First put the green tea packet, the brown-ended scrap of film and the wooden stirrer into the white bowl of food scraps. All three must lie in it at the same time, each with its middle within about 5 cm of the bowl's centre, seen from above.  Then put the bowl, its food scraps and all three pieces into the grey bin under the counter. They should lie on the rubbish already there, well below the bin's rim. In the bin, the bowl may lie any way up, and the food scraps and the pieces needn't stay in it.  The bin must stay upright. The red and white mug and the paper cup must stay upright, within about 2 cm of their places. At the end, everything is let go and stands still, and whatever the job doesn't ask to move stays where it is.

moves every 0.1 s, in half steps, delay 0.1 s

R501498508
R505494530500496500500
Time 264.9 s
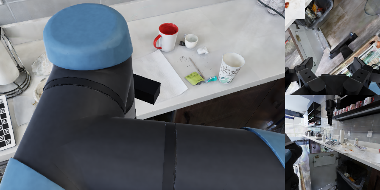C553 R493608292502600503591499458085

R515488567501490502500
R526484610501482502500
R540484658503476503500
R556488706503470503500
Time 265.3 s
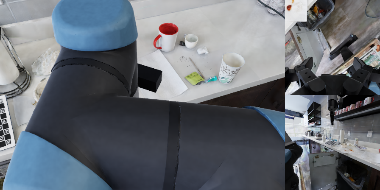C553 R495606301501600503593500463085

R572498747505464502500
R561502702503470503500
R577518725503466503500
R595538749505464502500
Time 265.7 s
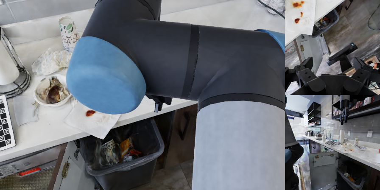C553 R502605327500600505597502476085

R578536701503470503500
R601558731505466502500
R619584752507462502500
R601574703504468500500
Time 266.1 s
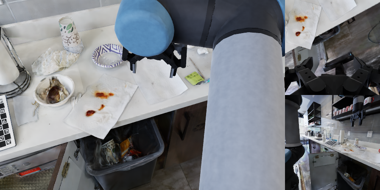C553 R513610355498600507599503489085

R620600726506464500500
R592580664504474500500
R614608688504468500500
R632638702506464500500
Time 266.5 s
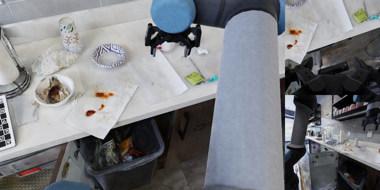C553 R526620379497600509600503503085

R611618663504470500500
R627644672506468500500
R634662669506466500500
R606632630506474500500
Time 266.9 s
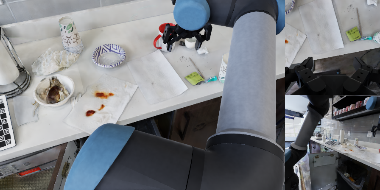C553 R541635401496599511599502517085

R614646627506472498500
R611650615506474498500
R608652606506474498500
R598640591504476499500
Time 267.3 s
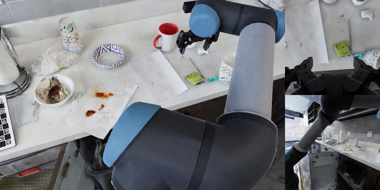C553 R554652416495599513596501528085

R576612567504482499500
R551578542502488499500
R530548523500494500500
R515528511
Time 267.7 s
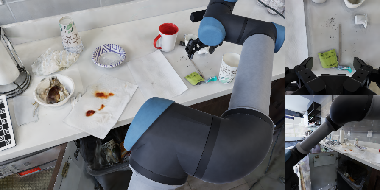C553 R563664424495599515594500535085

R508518505
R505512502
R502510499
R502508499
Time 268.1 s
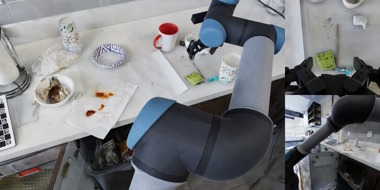C553 R564666425495599515594500535085

R499506498
hold
hold
hold
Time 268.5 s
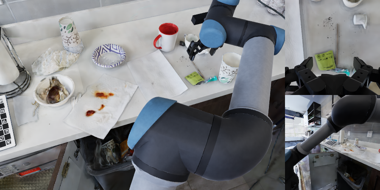C553 R564667425495599514594500535085

hold
R500510506503500501460
R501518513503500501460
R502528521503500501460
R501526519
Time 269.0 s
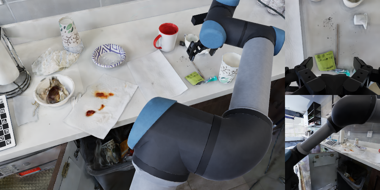C553 R564668425494599515593500535073

R501530523503500501460
R501530525504500500460
R500534528504500500471
R499530526504500500471
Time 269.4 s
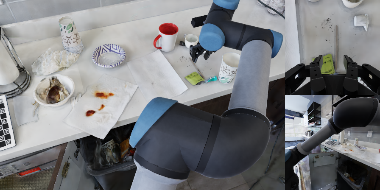C553 R564672428494599515594500535036

R498532527504500500480
R498532527504500500494
R496534529
R498530527504500500500
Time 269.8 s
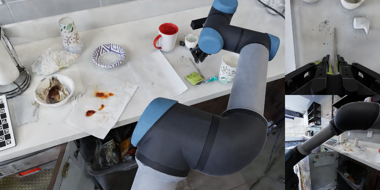C553 R564676430493598517594500535016

R497532525
R497534525
R496538523504500500500
R495534521
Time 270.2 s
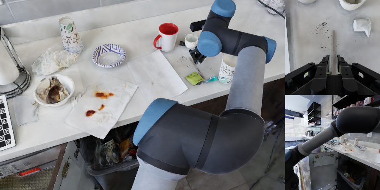C553 R564681433493598518594500535016

R496534517
R494536513
R495530508
R496526506
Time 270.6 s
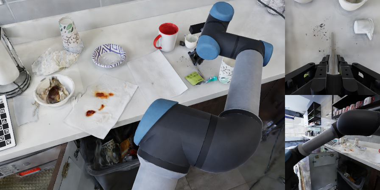C553 R564685435493598519594500535016

R495522504
R495518504
R495516504
R494516502
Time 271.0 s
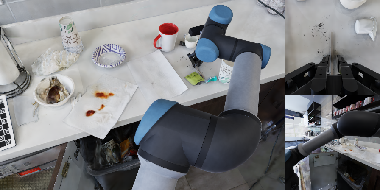C553 R564687435493598519594500535016

R494512502
R494510502
R494510502
R494510502
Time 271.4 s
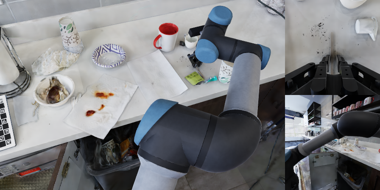C553 R564687435493598519594500535017

R494510502
R494510502
R494510502500500500484
R494510502500500500484
R494510502500500500484
R494510500
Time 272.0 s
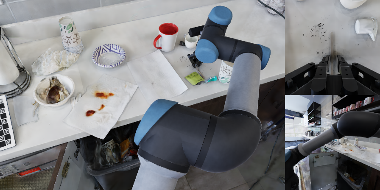C553 R564687435493598520594500535006

R493504492500500500494
R491504493500500500495
R493492494500500500495
R493480494
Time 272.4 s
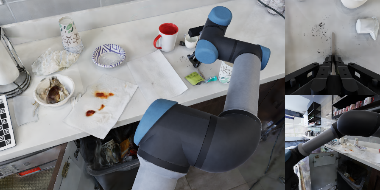C553 R564687434493598520594499535005

R493468494
R494464496
R493454494
R493448492
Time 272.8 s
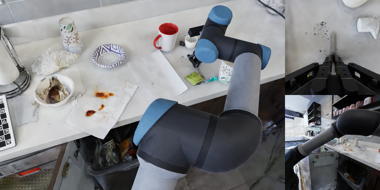C553 R563685433493598519594500535005

R491444488
R491446488
R490448485
R489448483
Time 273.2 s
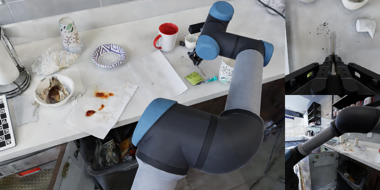C553 R563681432493598519594500535005

R486448482
R488454485
R491464488
R493474494
